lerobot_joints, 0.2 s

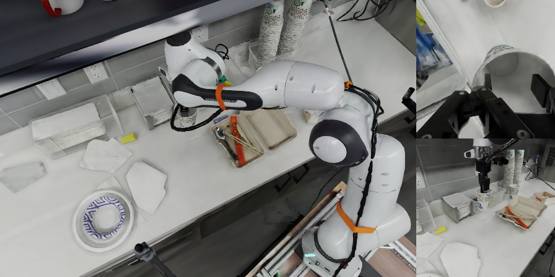R joints -22 30 38 -87 -18 110 -31, 670 91 198, -3 1 -100, -75 66 3, 51. Camera 173 421 1119, 34 -30 -89, -65 -76 1
{"j1.pos": -22.4, "j2.pos": 30.1, "j3.pos": 37.7, "j4.pos": -87.1, "j5.pos": -18.4, "j6.pos": 109.7, "j7.pos": -30.8, "grip.pos": 58}

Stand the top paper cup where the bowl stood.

{"j1.pos": -18.4, "j2.pos": 33.8, "j3.pos": 37.0, "j4.pos": -84.3, "j5.pos": -21.3, "j6.pos": 111.3, "j7.pos": -29.2, "grip.pos": 58}
